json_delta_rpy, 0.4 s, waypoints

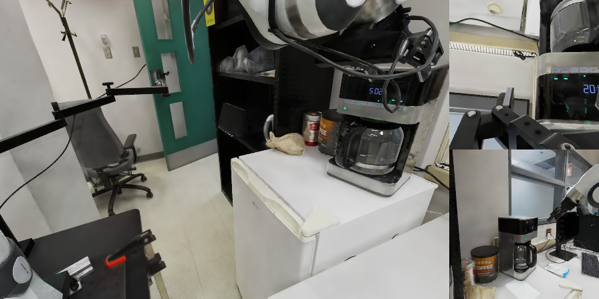R 765 -16 348, 69 1 -72, -7 100 -6, 87. Camera 249 -298 417, 34 84 -41, 91 -40 -6

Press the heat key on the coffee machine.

{"arm": {"position": {"x": 4.1, "y": -0.4, "z": 0.1}, "rotation": {"roll": 0.1, "pitch": -0.1, "yaw": -0.2}, "grip": 1.00}}
